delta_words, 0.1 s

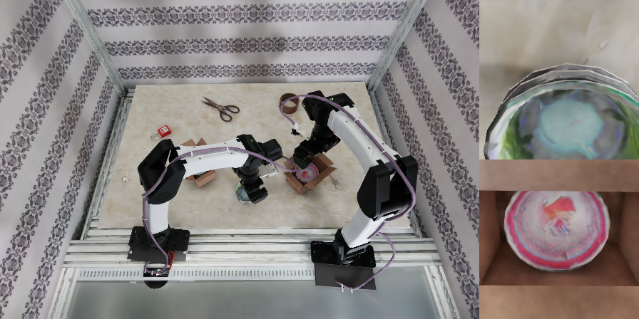R 227 764 450, 1 100 -1, 79 0 62, 92. L 12 848 383, 0 100 1, 48 1 -88, 92. Camera 925, -2 87 50, 100 2 0

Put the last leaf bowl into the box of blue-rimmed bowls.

R open 1 L left 2 down 7 near 1 tipaway 0 open 1
